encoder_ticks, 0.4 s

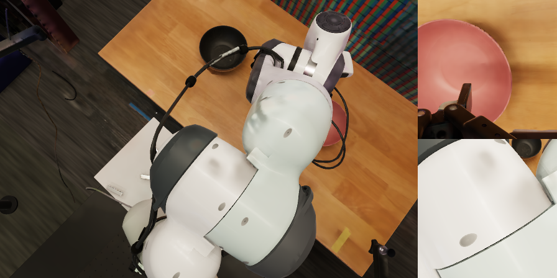R joints -6 14 13 -122 -18 132 19, 558 31 141, -2 -18 -98, -1 98 -18, 83. Camera 139 22 1006, 14 14 -98, 71 -71 0
1983,2211,2192,663,1839,3553,2270,83

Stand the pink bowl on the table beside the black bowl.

1986,2252,2180,703,1811,3561,2282,83
